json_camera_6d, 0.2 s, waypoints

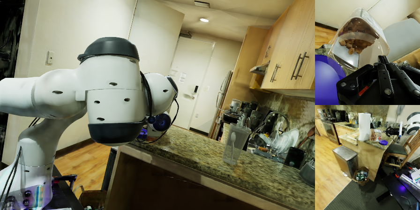R -36 35 1094, -14 -7 99, 78 -62 7, 3. Camera 351, 26 -95 -16
{"arm": {"position": [-0.036, 0.035, 1.094], "rotation": [-0.604, -0.784, -0.143, 0.785, -0.616, 0.066], "gripper": 0.003}}

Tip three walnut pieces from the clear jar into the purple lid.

{"arm": {"position": [-0.052, 0.030, 1.093], "rotation": [-0.583, -0.792, -0.184, 0.799, -0.600, 0.051], "gripper": 0.000}}
